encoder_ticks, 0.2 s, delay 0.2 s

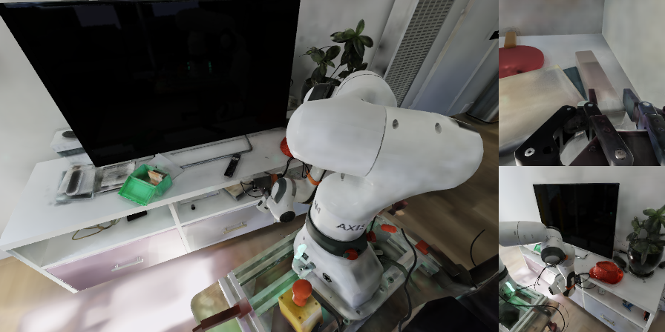R joints -51 95 17 -97 151 106 -21, 524 -176 45, 91 -26 -31, -28 -96 0, 36. Camera -129 297 898, 62 -38 -68, -52 -85 0
1472,3125,2240,945,3761,3253,1809,36

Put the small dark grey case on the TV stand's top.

1434,3129,2263,876,3821,3176,1761,0
